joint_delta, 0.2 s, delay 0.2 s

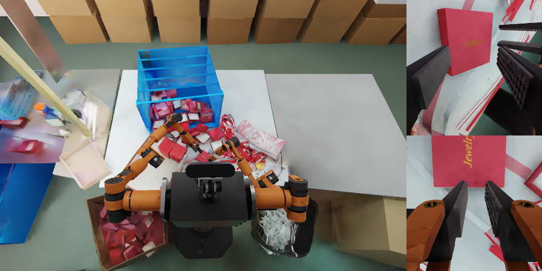R joints 125 -91 -123 -81 24 95 -18, 397 -54 51, 16 22 -96, 81 -59 0, 19. L joints -129 -100 129 -42 -60 84 10, 447 33 73, -40 -55 -73, -43 -59 68, 49. Camera -169 41 1507, 46 -3 -89, -2 -100 2

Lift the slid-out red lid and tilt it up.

R499499500504500496499501 L500500500500500500500501
